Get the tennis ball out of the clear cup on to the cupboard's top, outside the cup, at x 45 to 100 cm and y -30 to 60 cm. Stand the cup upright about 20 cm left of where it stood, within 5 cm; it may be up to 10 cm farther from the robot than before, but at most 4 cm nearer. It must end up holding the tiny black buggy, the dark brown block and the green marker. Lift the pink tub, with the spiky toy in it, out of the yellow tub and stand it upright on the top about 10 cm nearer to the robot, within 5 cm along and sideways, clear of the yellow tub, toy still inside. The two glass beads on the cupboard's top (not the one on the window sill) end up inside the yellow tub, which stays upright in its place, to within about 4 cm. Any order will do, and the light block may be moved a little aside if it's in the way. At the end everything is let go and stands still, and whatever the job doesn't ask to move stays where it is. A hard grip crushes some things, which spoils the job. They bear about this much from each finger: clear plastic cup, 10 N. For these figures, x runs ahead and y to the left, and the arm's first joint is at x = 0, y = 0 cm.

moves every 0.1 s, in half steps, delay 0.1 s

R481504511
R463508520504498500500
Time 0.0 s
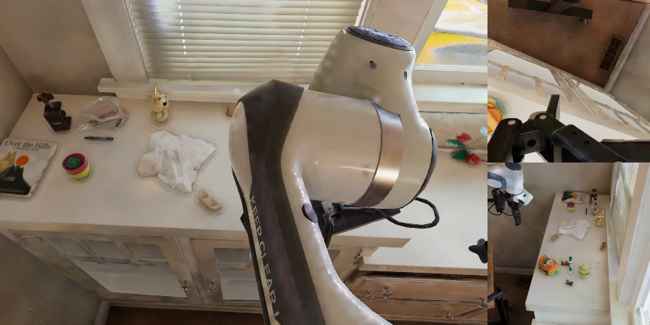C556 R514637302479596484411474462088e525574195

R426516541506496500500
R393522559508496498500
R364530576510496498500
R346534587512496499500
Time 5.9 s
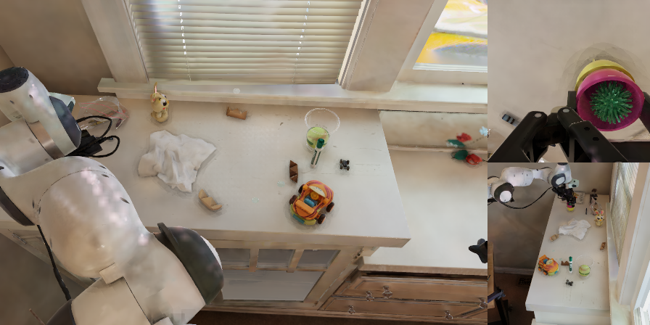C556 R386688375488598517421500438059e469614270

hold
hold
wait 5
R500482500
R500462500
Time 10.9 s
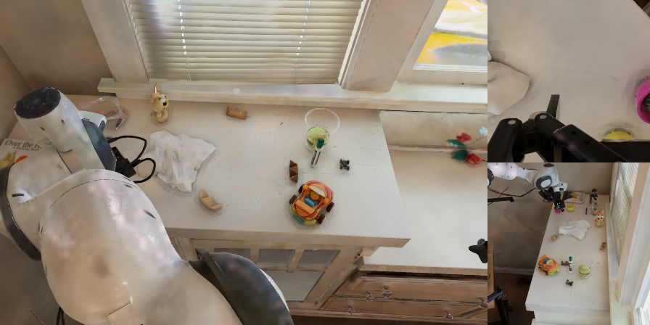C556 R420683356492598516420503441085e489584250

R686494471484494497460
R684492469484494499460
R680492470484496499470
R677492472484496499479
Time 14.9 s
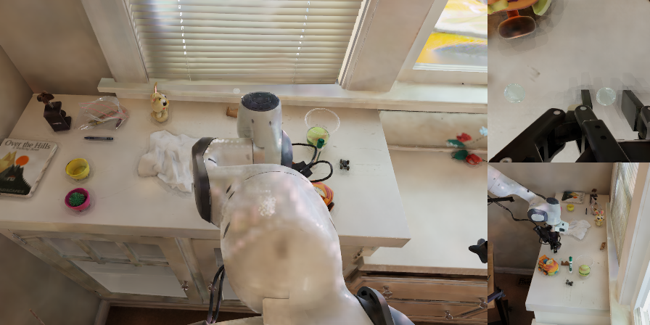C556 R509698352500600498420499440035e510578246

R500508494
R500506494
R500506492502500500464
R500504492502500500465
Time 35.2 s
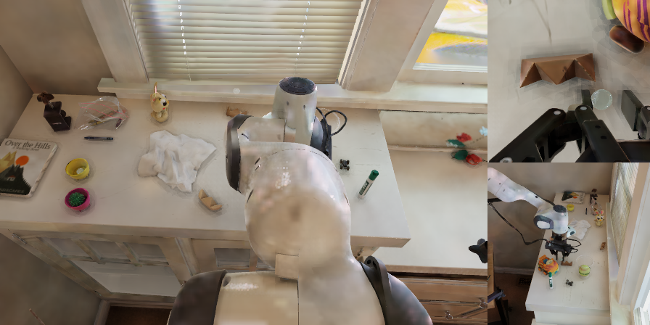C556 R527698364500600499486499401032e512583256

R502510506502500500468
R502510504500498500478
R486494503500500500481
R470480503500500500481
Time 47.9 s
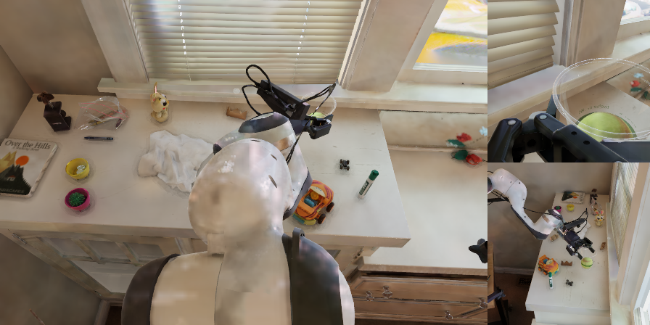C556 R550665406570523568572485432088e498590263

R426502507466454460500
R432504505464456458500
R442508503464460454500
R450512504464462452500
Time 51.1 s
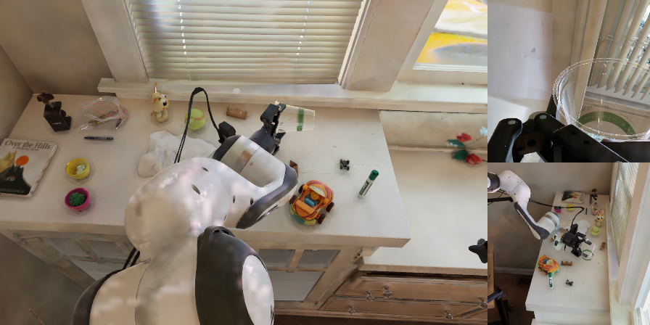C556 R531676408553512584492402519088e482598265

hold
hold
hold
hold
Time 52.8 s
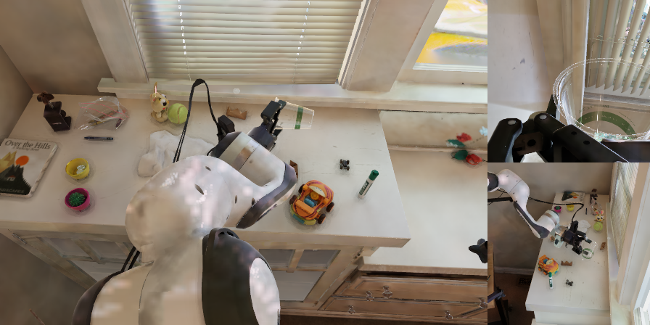C556 R528673408552513584508401510088e484595263

R479484483523506565500
R477484483525506567500
R473484481525506569500
R471486481525506569500
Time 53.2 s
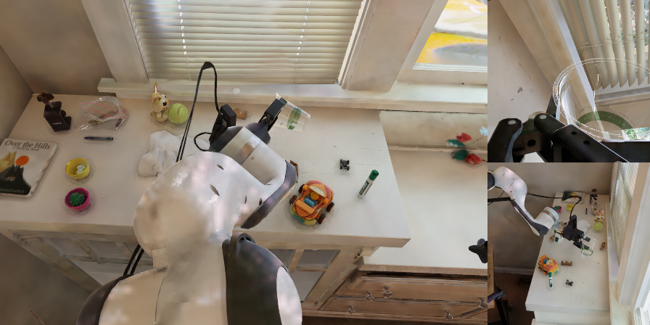C556 R525668408550517585538408496088e488591260

R469492481525508569500
R467498480525508569500
R463506480525510569500
R459512480525510569500
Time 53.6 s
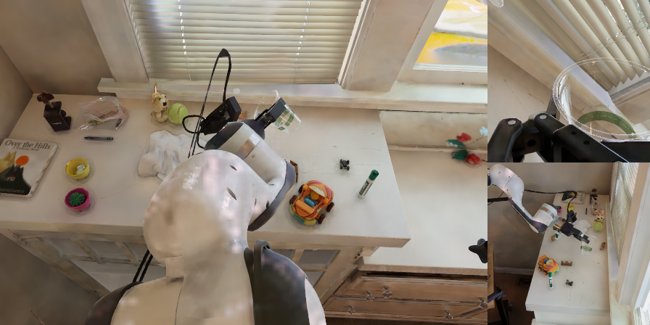C556 R520665406547521586565426482088e492587257

R459514480525512569500
R459516480525512569500
R459516480525514569500
R461514480525514569500
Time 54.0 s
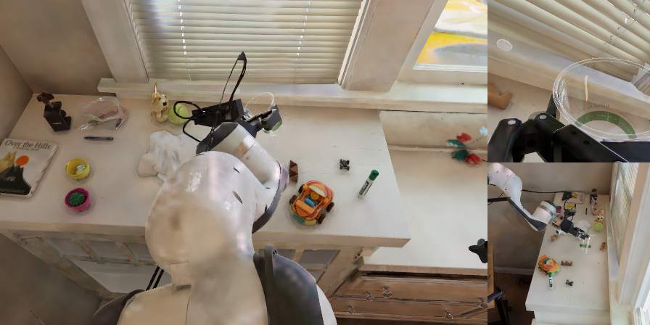C556 R513666405544524586584454470088e494585255

R463514480525514565500
R467512482523512561500
R473516483520510551500
R479520485516510543500
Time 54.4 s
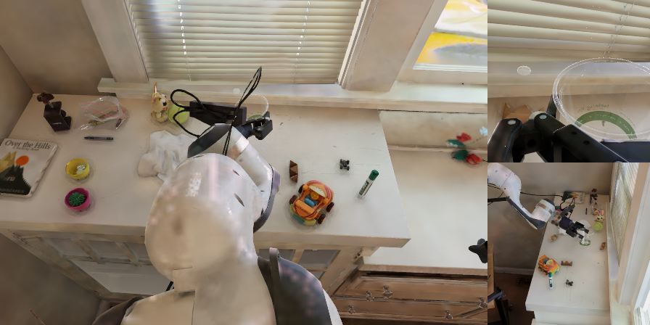C556 R507666403541526587591485462088e494584254

R487532487511508531500
R492544490507506522500
R498552492505504514500
R502556494504504508500
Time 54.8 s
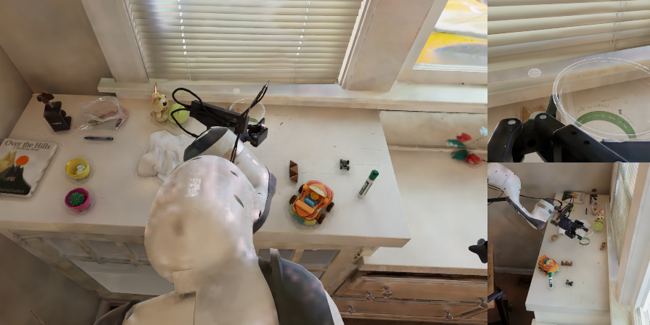C556 R505669401540529587591498459088e494585254

R504554500
R502548502
R502544504502500502500
R500540506
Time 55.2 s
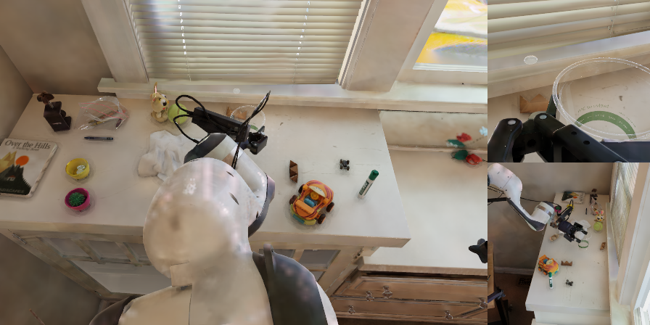C556 R505675401541530586590499457088e493586256

R500530506
R500524508
R500518508
R500514508
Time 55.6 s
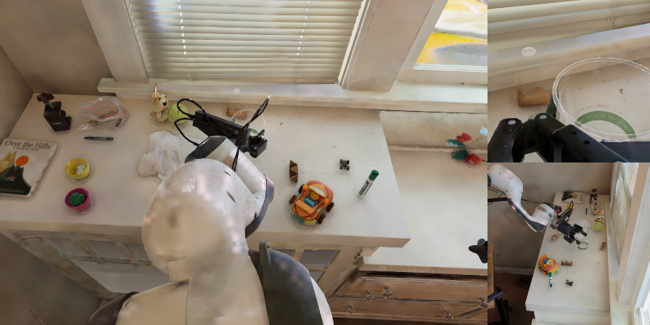C556 R505677400541531586590499457088e493586257

R500514508
R500514508
R500512508
R500510506
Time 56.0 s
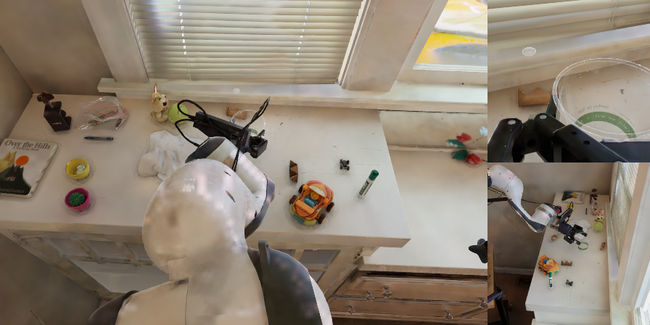C556 R505678401541529586590500457088e493587257

R498508506
R498502506
R498496506
R500494504
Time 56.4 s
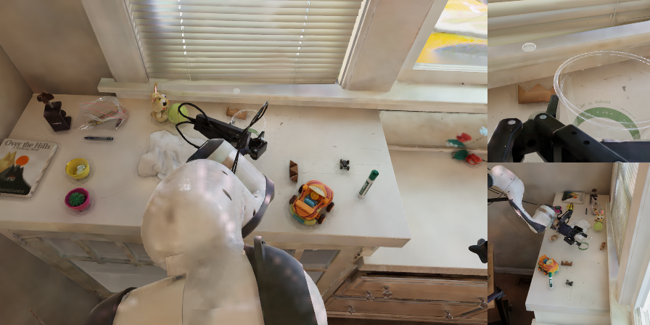C556 R505679401540529587591500458088e492588258

R500494502
hold
hold
hold
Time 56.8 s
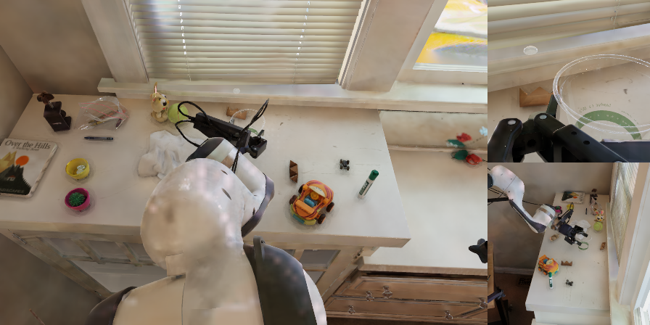C556 R505679402540529587591500458088e492588258

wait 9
R498516494490500504500
R498532490480500507500
R491536474478500509500
R486530463480500509500
R474516449486500505500
R469504432492500504500
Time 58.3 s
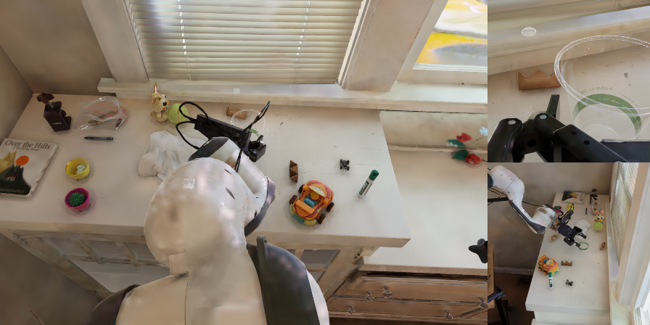C556 R503684399539537584591500458088e493587257

R477478439493504514500
R488454451497510522500
R500412466498520538500
R501386474498526552500
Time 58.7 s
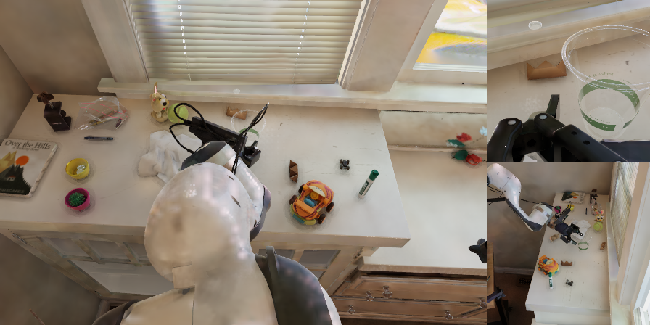C556 R500679394538541583589508455088e496583252

R501356476495532568500
R503334478494538578500
R517336481496542582461
R525350481498546582461
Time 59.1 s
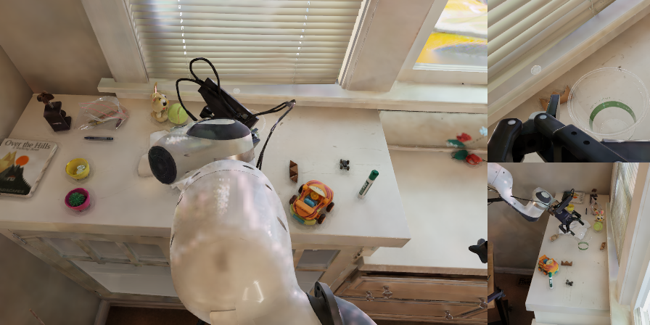C556 R501656393537555574569537438085e504577243

R555394481496552582464
R583434478492558580474
R611474477490566578484
R627496478488570576493
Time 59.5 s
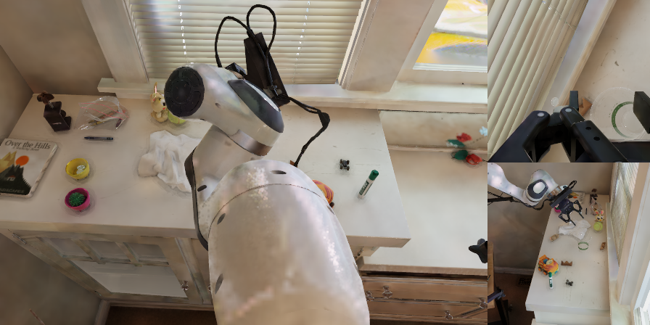C556 R513640390530571564527558423048e511574236

R631508478487574571500
R631510480487576569500
R627508484485580565500
R625508488483584563500
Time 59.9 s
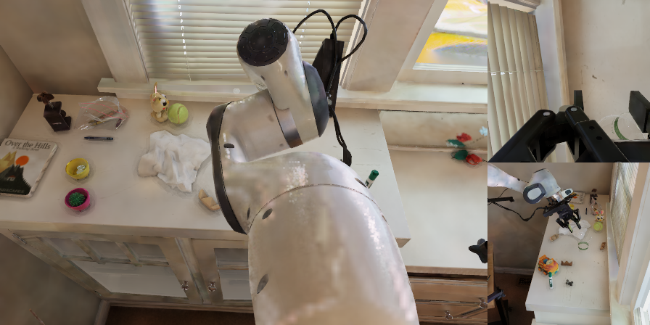C556 R535640386523584550474554420048e514574236

R624510494481590559500
R624510500479594555500
R626514504476596549500
R628516508474596545500
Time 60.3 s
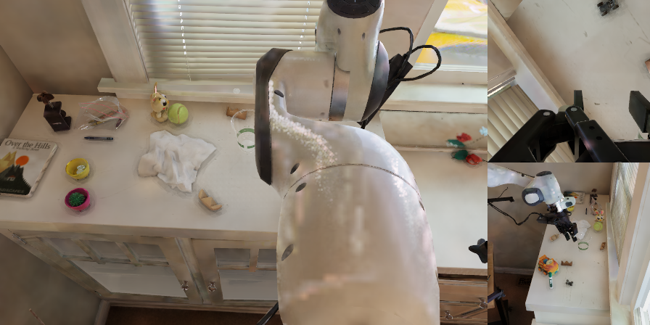C556 R556641381514594533427532439048e516577244

R610540513474590537500
R591564518475584531500
R555604523475574523500
R529634523477566519500
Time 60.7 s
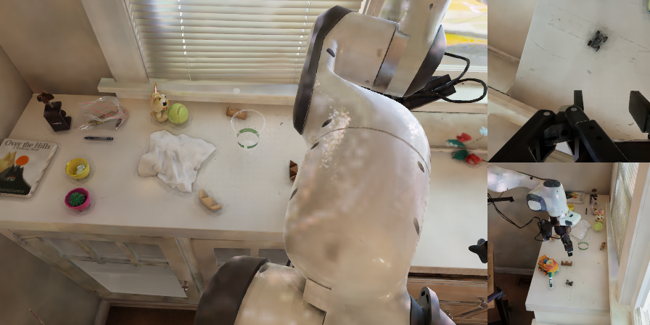C556 R573648379506598517404511475048e517585258

R507652522479558515500
R497658518479552513500
R493644516481546511500
R493630514486542509500
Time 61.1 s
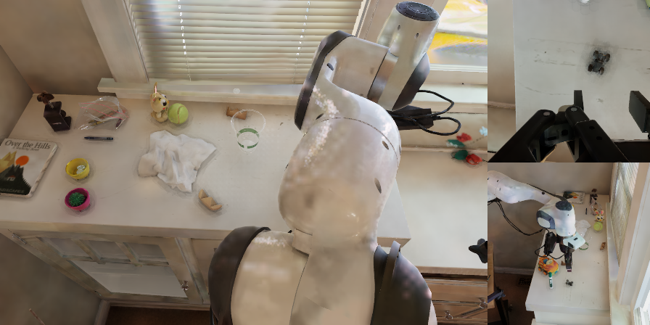C556 R574671379503600505400503500048e518594269

R493598516490534508500
R495572516494528506500
R495538520498518504500
R495516520500512502500
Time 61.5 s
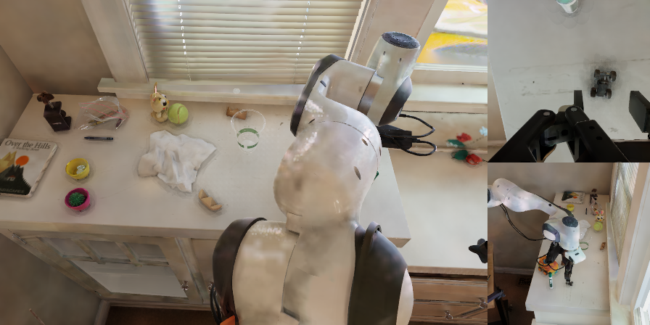C556 R574685379501600498401501514048e518599275

R493502520502508502500
R491498518502506502500
R491500516
R491502514
